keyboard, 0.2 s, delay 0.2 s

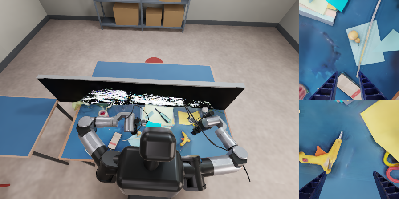R 404 1150 444, -25 95 19, 60 0 80, 79. L -117 1084 415, 6 98 21, 33 18 -93, 36. Camera 1275, 1 83 55, 100 -1 0

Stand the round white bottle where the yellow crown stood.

L> a52 f5 w6 i2 e4 j2 z7
